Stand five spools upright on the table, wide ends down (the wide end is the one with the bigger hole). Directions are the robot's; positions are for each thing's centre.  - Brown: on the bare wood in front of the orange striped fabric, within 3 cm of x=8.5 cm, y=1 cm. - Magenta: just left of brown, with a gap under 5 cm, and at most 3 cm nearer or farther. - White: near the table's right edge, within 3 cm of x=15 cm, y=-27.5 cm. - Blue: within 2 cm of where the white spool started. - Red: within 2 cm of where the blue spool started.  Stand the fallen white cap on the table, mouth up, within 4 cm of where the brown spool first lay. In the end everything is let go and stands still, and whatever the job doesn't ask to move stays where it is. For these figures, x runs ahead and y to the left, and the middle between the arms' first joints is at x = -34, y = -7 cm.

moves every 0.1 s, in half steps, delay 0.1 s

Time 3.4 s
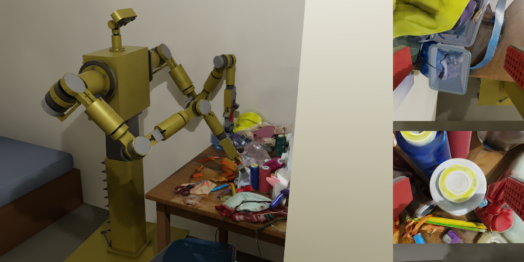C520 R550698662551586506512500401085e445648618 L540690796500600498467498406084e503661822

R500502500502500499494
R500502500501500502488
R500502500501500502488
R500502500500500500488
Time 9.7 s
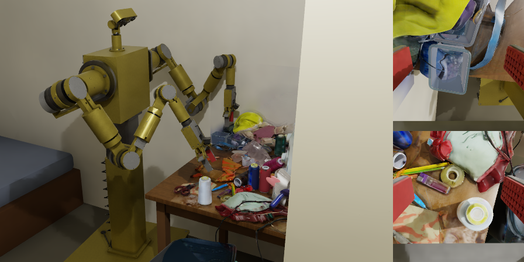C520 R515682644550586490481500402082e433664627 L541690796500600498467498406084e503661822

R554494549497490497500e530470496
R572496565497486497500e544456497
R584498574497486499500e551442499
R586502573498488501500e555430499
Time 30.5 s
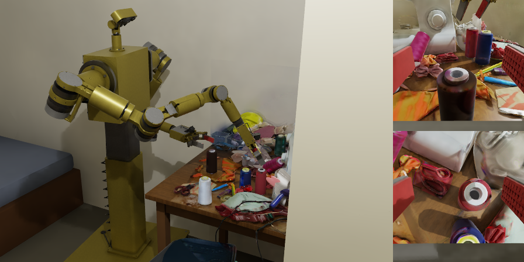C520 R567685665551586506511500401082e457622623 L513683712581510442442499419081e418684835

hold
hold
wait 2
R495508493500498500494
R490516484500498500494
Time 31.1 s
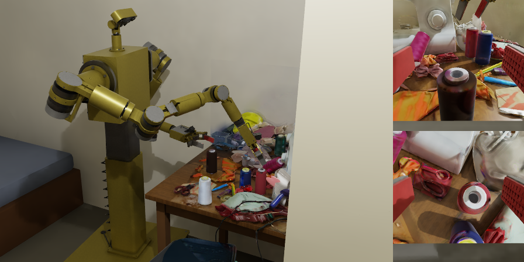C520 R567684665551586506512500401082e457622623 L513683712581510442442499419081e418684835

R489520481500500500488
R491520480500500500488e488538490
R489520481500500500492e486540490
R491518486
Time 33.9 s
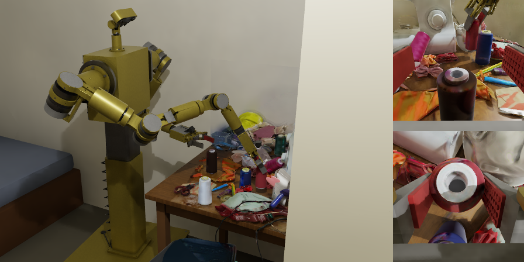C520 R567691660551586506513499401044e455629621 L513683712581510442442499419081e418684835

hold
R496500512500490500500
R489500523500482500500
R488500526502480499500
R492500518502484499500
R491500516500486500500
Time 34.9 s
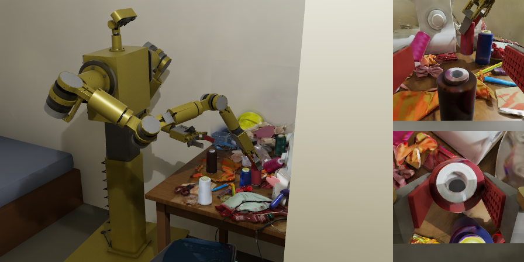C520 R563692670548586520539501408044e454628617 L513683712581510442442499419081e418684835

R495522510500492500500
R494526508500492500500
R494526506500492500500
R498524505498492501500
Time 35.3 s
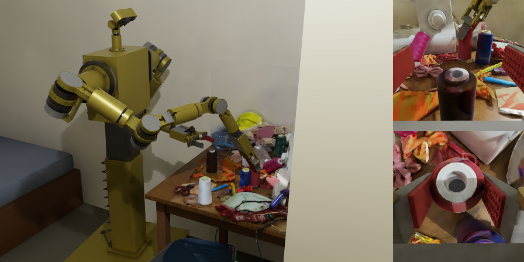C520 R562696673546585524545501411044e454626615 L513683712581510442442499419081e418684835

R499518503498494501500e506476492
R499508498
R499510498
R501506497500498500515
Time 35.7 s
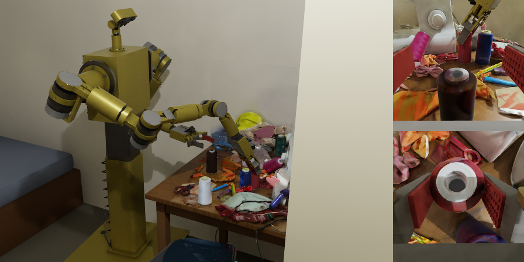C520 R561699673546585524547500412044e455623614 L513683712581510442442499419081e418684835

R500502500501498502515
R500502500501500502513
hold
hold
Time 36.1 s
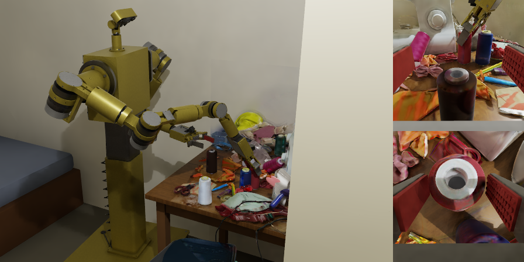C520 R561700673546585524546500411058e455622613 L513683712581510442442499419081e418684835

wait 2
R492460494
R483422489500502500500
R470414470499516498526e485502459
R452428456500528500526e478526457
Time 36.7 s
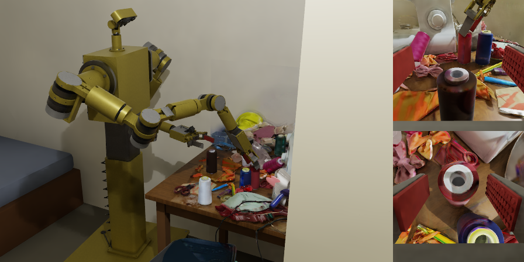C520 R557687670547586521542499409064e454621608 L513683712581510442442499419081e418684835

R445440452502532499519
R445444452500534500505
R446448449500534500500e486522484
R447448453499532498500e488534496
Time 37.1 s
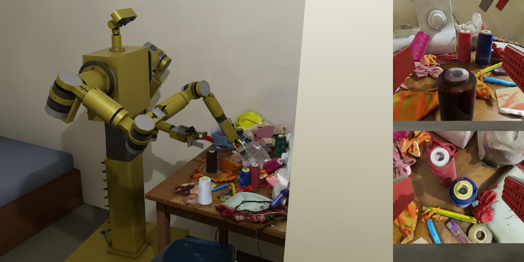C520 R545674659551586508517499401083e450624601 L513683712581510442442499419081e418684835

R468472477502518499500
R494494496
hold
hold
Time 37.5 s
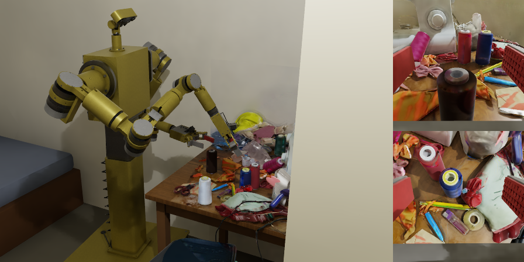C520 R541671656552585505509500400083e449626601 L513683712581510442442499419081e419684835

hold
L508500504500498500500e501500496
L531500514501492502500e507504489
L556500527502486506500e519508481
L577498538503482508500e529510475
L590500542504480511500e535510468
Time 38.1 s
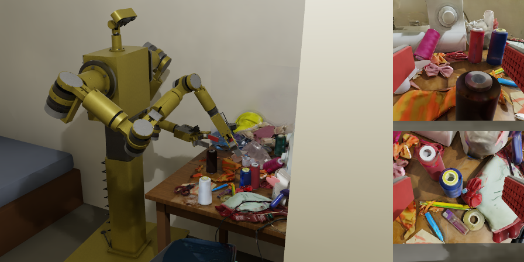C520 R541671656552585505509500400083e449626601 L524684718585515450449499414081e422685831

L590506542504482516500e540510462
L584510538504484518500e543510461
L575516532506486521500e548508457
L558518520506492523500e548506457
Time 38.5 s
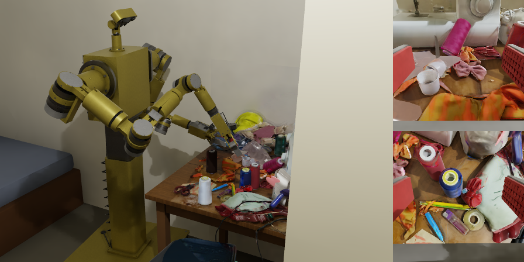C520 R541671656552585505509500400083e449626601 L542688727588529462461497408081e431687824

L544514505506498521500e546502458
L530510494503502520500e543500461
L516508486504506518500e538498465
L508504482504508516500e533498469
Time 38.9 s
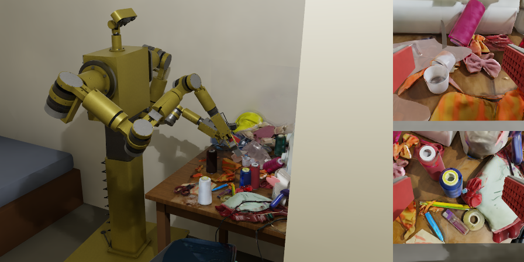C520 R541671656552585505509500400083e449626601 L548692726581545462460495408081e439688816

L505500483501506510500e524498479
L502498489500504506500e514498486
L501498496e505500496
hold
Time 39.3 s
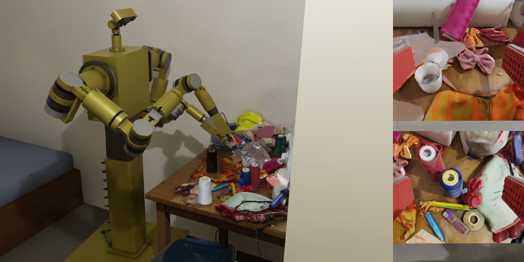C520 R541671656552585505509500400083e449626601 L549692724577549460458494410081e443687812

hold
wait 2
L503506503503500501500e503500501
L515518514508502504500e514498497
L532530525513504508500e527498492
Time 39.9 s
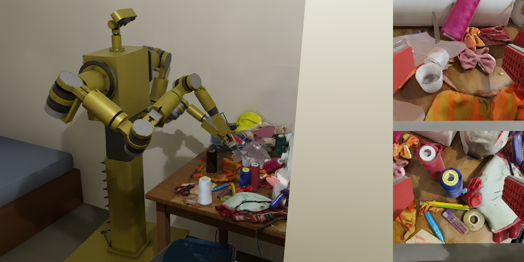C520 R541671656552585505509500400083e449626601 L550693725576551461457496410081e446687812

L541540532517508513500e540494486
L542542534521512516500e547492483
L539536533519514519500e553488481
L535526526515520518500e556486480
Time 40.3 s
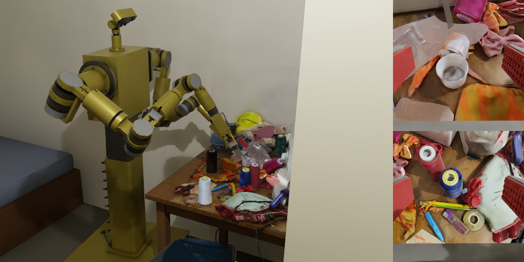C520 R541671656552585505509500400083e449626601 L558703732566566464449504414081e454686809

L527512516510524516500e553484481
L515500507507526514500e550482480
L508490499502528512500e546482481
L506482494498524507500e540484486
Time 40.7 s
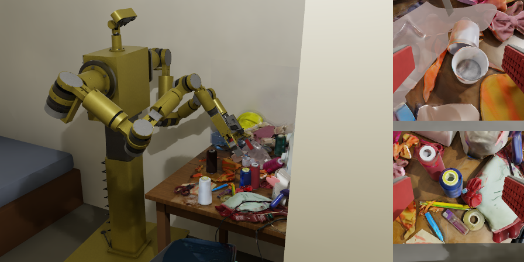C520 R541671656552585505509500400083e449626601 L561704734549575456431502427081e464682805

L502482493498518505500e528488490
L500486494499512503500e518490491
L501492497e507496495
hold
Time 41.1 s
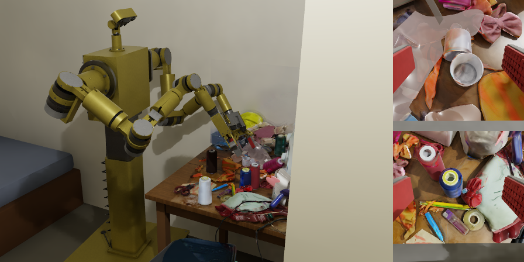C520 R541671656552585505509500400083e449626601 L561702733543575451425500434081e469680803

hold
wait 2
L506510494498500501495
L510518488498500501495
L510522488500500500495e521500535
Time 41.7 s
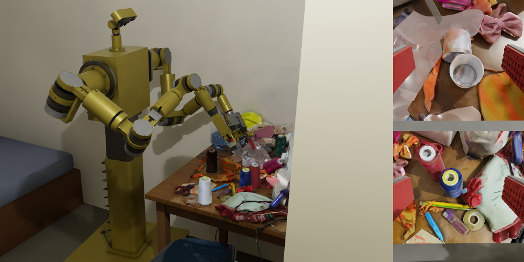C520 R541671656552585505509500400083e449626601 L562704732543575450425499434078e469680805

L510522488500500500492e529500545
L510522492502500499492
L511520490502500499492
L512522485500500500493e519496519
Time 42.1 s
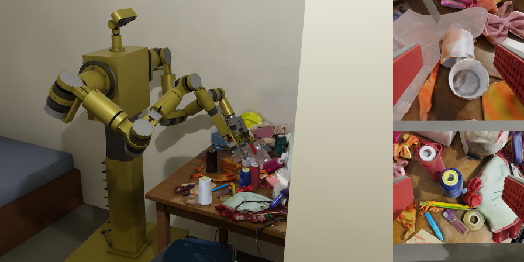C520 R541671656552585505509500400083e449626601 L565708729543575451425499434067e472680809

L510522486e521496524
L511522490
L510520488
L507514491
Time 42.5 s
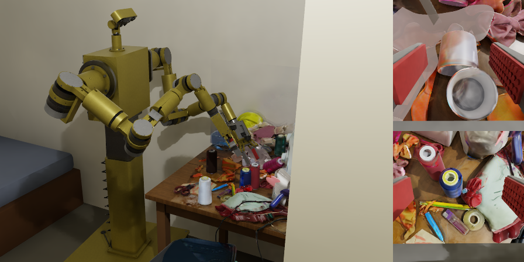C520 R541671656552585505509500400083e449626601 L567713726543575450425500434062e475680812

L504508494e515496514
L503504497500500500495e514496516
L501502502500500500495
L501500502500500500492
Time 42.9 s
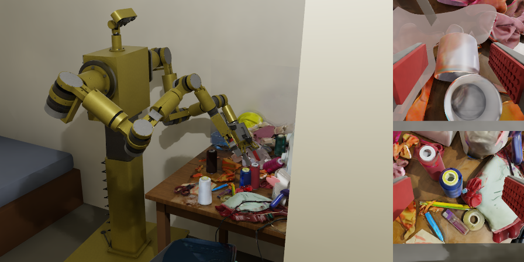C520 R541671656552585505509500400083e449626601 L568714725543575450425499434057e476679813

L500500500500500500492
L500500500500500500492
L500500500500500500492
L500500500500500500492
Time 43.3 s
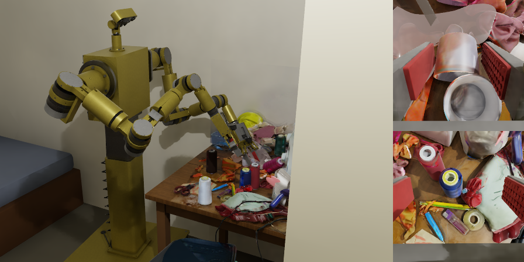C520 R541671656552585505509500400083e449626601 L568714725543575450425499434046e476679813

L500500500500500500492
L500500500500500500492
L500500500500500500492
L500500500500500500495
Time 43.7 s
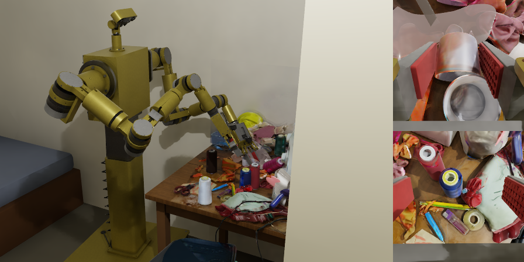C520 R541671656552585505509500400083e449626601 L568714725543575450425499434041e477679813

L500500500500500500506
L501464497
L503430497
L506414494
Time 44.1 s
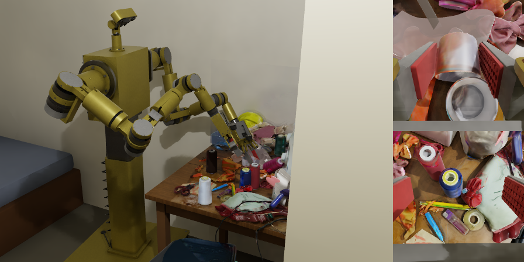C520 R541671656552585505509500400083e449626601 L568707726543575451425499434041e479678812

L506416494
L504450494e533480497
L503484497e517492507
hold
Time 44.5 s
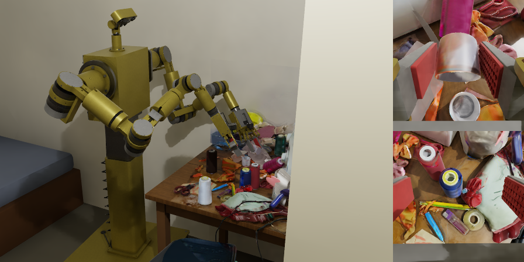C520 R541671656552585505509500400083e449626601 L569696724544575450425499434041e485674809

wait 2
Le502498499
L499502498497498503500e502498499
L498504494494494508500e501498497
L497504492493490511500e502498495
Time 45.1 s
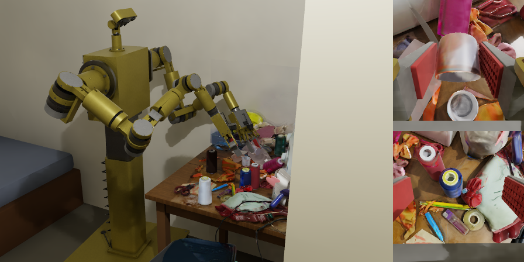C520 R541671656552585505509500400083e449626601 L568697724542575449426496433041e485674810

L496504489490486512500e501498496
L495506487488484515500e501500496
L494508483487482517500e502498495
L493508481484478521500e502498493
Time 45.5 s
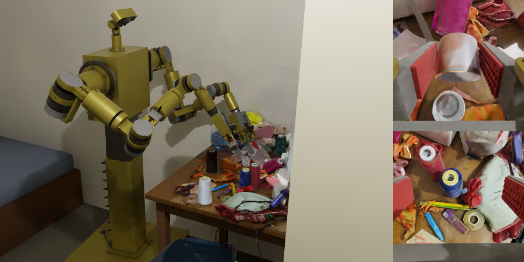C520 R541671656552585505509500400083e449626601 L567698721540576448437482425041e486674809

L493508479483476523500e502498493
L492508477482474526500e501496491
L494508477480474528500e501496491
L491508476479472531500e501496491
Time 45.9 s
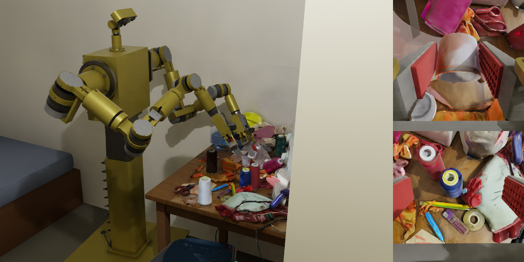C520 R541671656552585505509500400083e449626601 L565700716535576445458461418041e486673807

L491508474479470531500e501498491
L490508472478468533500e501498491
L490508472479466535500e501496491
L490508472479466537500e503496490
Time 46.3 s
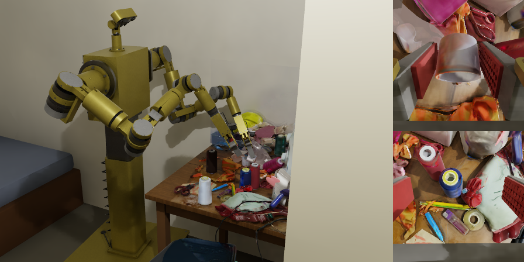C520 R541671656552585505509500400083e449626601 L563702711530575441492441420041e486673805

L488508472480466539500e502496489
L488508472480466539500e500496489
L487506471480466539500e501498491
L487506471480464539500e501496491
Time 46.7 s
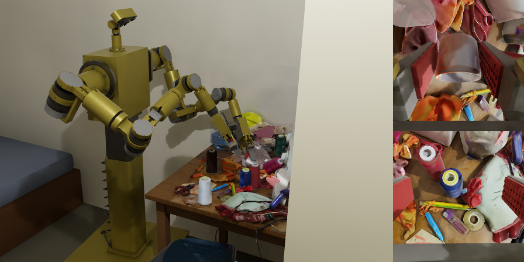C520 R541671656552585505509500400083e449626601 L560704704524574437531433433041e486672803

L487504471483464540500e500496489
L487504471483466542500e502494489
L489502470483466540500e500496489
L489504474483466540500e499498492
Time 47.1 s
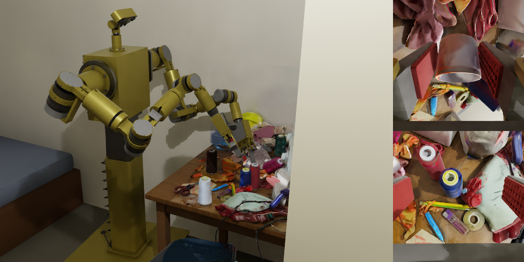C520 R541671656552585505509500400083e449626601 L558705698519572433567441455041e487671801

L486502473484468540500e501496491
L487502475486470539500e503496490
L489502476488472536500e503494490
L490502478489474536500e501496491
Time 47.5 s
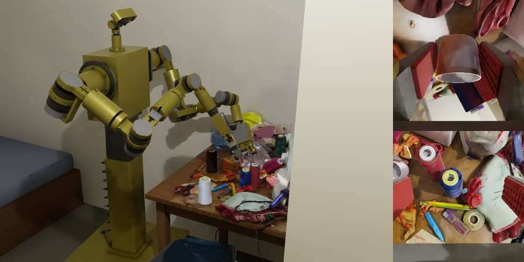C520 R541671656552585505509500400083e449626601 L555706693514570430590461479041e487670799

L490500478489474536500e501496491
L493498479490476531500e500498494
L491500482491480529500e498498494
L493500486492482526500e498498494
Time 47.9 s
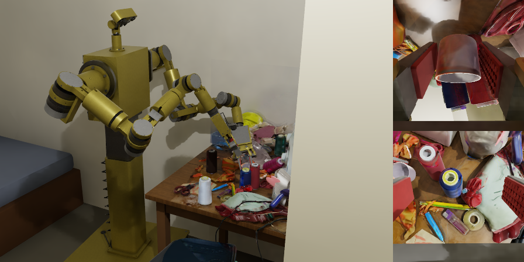C520 R541671656552585505509500400083e449626601 L553706689510568427599483498041e487669797

L493498486493484522500e499500496
L494498489494486519500e499500498
L497500491495488517500e499498498
L497500492497492510500e501498497
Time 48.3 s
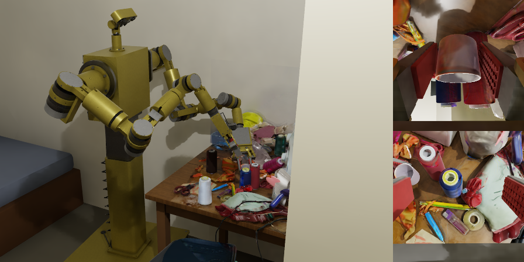C520 R541671656552585505509500400083e449626601 L552706686508566426600498509041e487669797

L499498496498496505500e499500498
Le501498497
hold
hold
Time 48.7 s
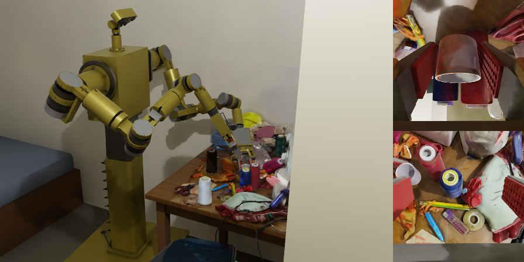C520 R541671656552585505509500400083e449626601 L552705686508566425599500511041e487669797

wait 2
L500512500
L500524500
L498528501e513500525
L498530501e519500529
L499532504
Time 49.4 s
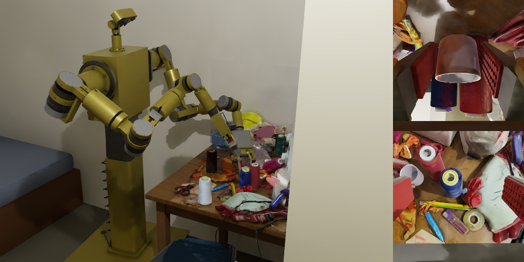C520 R541671656552585505509500400083e449626601 L552710685509565425599500512041e488670799

L500530500
L500528500
L498518501e514496514
L498512501e517494517
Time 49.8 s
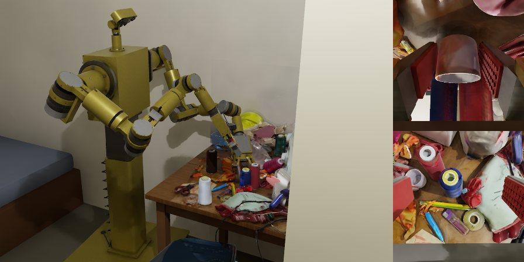C520 R541671656552585505509500400083e449626601 L552715685508565424599501512041e488670801

L501508502503500501518
L501502502503500501518
L500498500500500500514
hold
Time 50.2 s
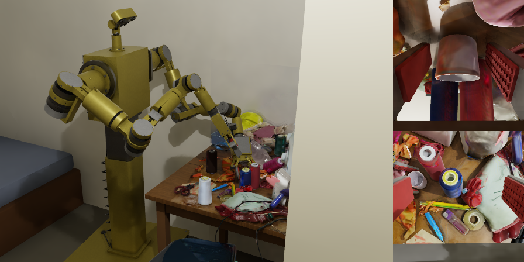C520 R541671656552585505509500400083e449626601 L552716686508566425599501512057e490670803

hold
hold
hold
L498460513500500500511
L497420529500500500511
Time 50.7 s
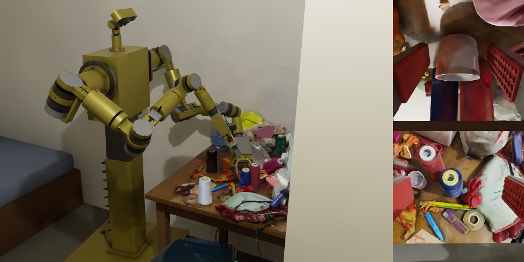C520 R541671656552585505509500400083e449626601 L551713687507566425599502512059e490670804

L498406543499500498509
L498406554
L501444532
L503488508e496502495
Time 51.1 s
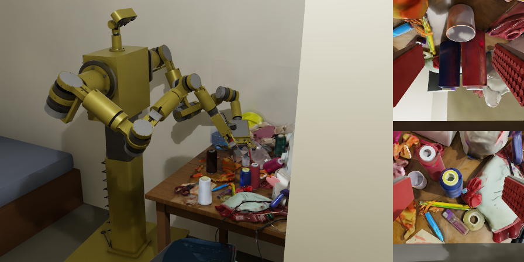C520 R541671656552585505509500400083e449626601 L551696695509566425599500511067e492669808

Le494502489
hold
hold
hold
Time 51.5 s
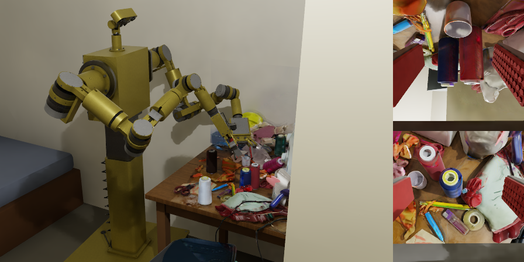C520 R541671656552585505509500400083e449626601 L551696695508566425599501512067e492669808

Le502498499
L502500499501504497500e502498499
L504500501502506493500e503496497
L506500500503508490500e503496497
L507504502503512486500e505494496
L509502501505514483500e508494497
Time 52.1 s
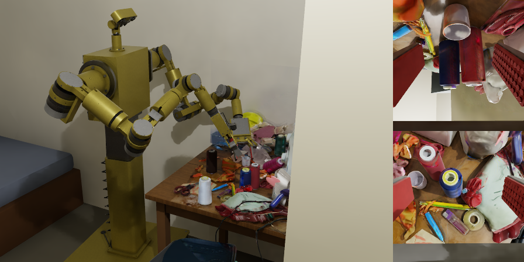C520 R541671656552585505509500400083e449626601 L551697696508567426600493505067e493668807

L510502503507516483500e511490494
L513502502507520478500e511490494
L513502502508522476500e511490494
L514502503510522473500e513488493
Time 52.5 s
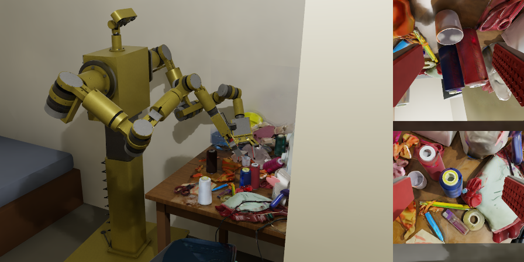C520 R541671656552585505509500400083e449626601 L554697696509569428597478491067e495667806

L516502503510524473500e511488494
L517502505511528473500e514486491
L518502504511530471500e514486491
L519502506510530469500e512486492
